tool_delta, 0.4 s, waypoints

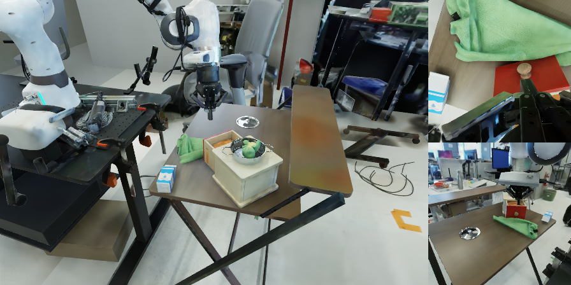R -14 433 770, 4 95 -30, 96 4 26, 0. Camera 574, 0 58 82, 100 0 0

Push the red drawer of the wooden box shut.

R522498551490503477501
